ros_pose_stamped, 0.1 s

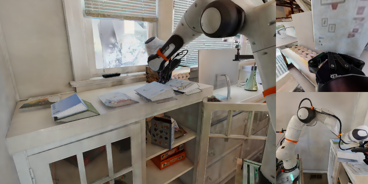R 558 -422 24, -10 -53 -84, 30 79 -53, 0. Camera 127 547 277, 55 -79 -27, -82 -57 -3
pose: {position: {x: 0.5583, y: -0.4223, z: 0.0240}, orientation: {x: -0.160, y: -0.946, z: 0.280, w: 0.007}}
gripper: {position: 0.0000}

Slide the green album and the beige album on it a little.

pose: {position: {x: 0.5315, y: -0.4206, z: 0.0244}, orientation: {x: -0.135, y: -0.955, z: 0.263, w: -0.001}}
